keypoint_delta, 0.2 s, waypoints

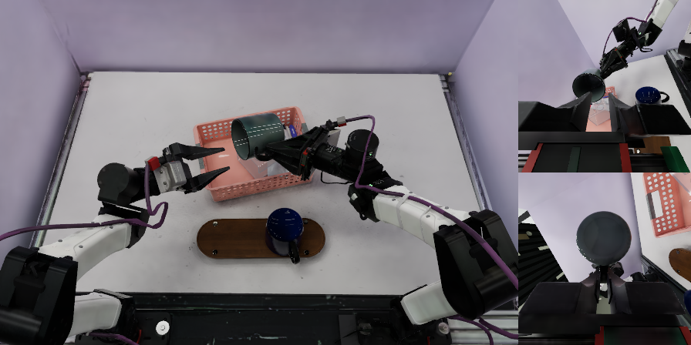R 22 697 479, -88 7 47, -9 95 -31, 13. L -84 685 444, 95 -18 27, 32 43 -85, 33. Camera 952, -1 86 52, 100 1 0

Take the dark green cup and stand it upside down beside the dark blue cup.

R494492481501540497510517508 L468490503501531506499542520
